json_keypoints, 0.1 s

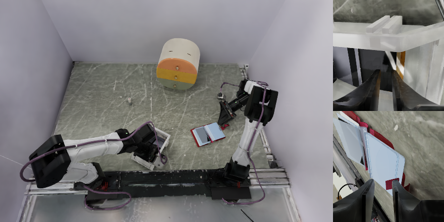R 292 -309 34, -27 74 -61, 21 -58 -79, 24. L 123 74 44, -2 -46 -89, -84 49 -24, 12. Camera -175 35 938, 51 -5 -86, -3 -100 4
{"right": {"points": [323.8, -397.8, 107.9, 287.2, -296.0, 51.7, 296.2, -321.3, 17.0]}, "left": {"points": [125.3, 128.9, 150.4, 109.8, 81.8, 40.0, 136.6, 66.0, 47.6]}}

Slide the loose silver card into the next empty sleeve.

{"right": {"points": [323.8, -397.9, 107.8, 287.1, -295.9, 51.8, 296.3, -321.5, 16.7]}, "left": {"points": [125.1, 130.5, 140.1, 109.1, 83.2, 29.7, 136.9, 66.9, 37.7]}}
